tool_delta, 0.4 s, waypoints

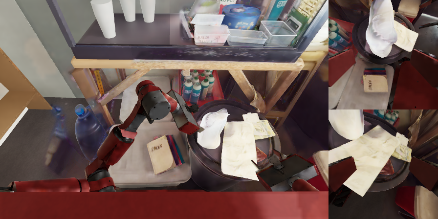R 416 631 256, -2 62 78, 86 -40 33, 91. L 125 522 374, 61 76 20, 30 0 -95, 92. Base. Camera 760, 0 77 64, 100 0 0

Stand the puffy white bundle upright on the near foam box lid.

R500500500 L546501567496499505499
